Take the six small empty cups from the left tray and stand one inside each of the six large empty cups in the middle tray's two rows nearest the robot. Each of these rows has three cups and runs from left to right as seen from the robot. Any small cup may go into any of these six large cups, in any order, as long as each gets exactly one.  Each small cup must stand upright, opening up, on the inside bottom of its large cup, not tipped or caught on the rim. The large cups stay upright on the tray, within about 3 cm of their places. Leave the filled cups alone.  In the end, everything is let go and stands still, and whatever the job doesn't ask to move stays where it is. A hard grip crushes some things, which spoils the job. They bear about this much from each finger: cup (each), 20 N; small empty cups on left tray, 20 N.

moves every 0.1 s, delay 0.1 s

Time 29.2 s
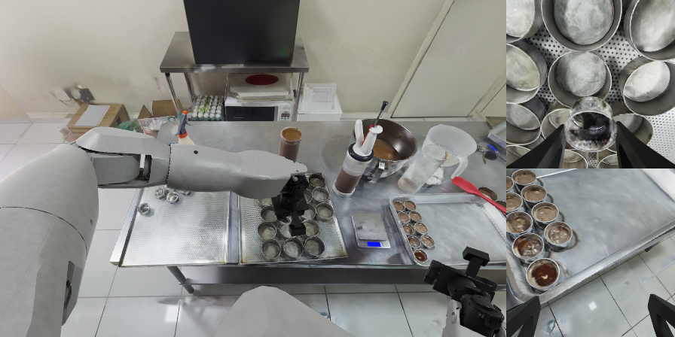C551 R640684303547563562586485450089e555652178 L532688345499600499401499483040e429601329 E531551

L542498490
L533500493
L521502498
L515504499
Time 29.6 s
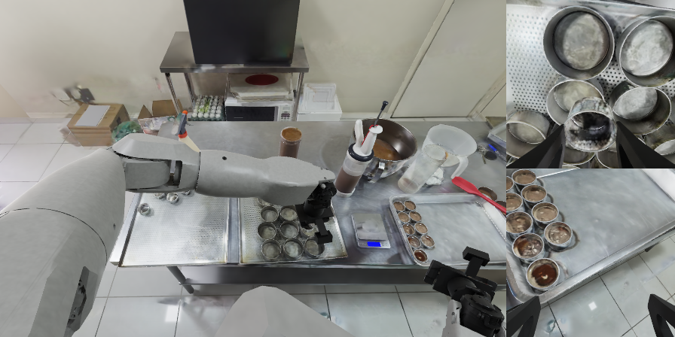C551 R640684303547563562586485450089e555652178 L545689341500600499401500483040e441605329 E531551

L508503500
L504504501
L502502502
L501499502
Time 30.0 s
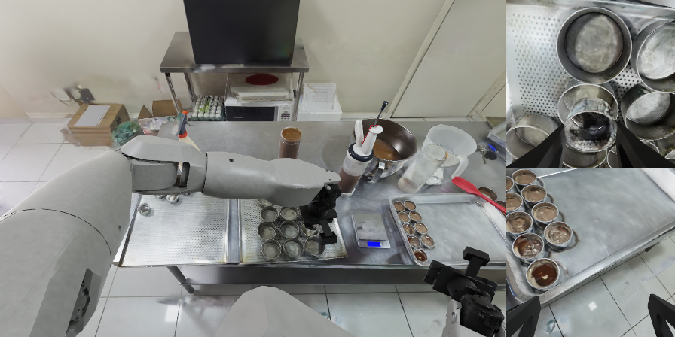C551 R640684303547563562586485450089e555652178 L547691342500600500402500483040e443606329 E531551

L502497501
L502498501
L502498501
L502497501
L502498501
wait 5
L500505503
L500512506
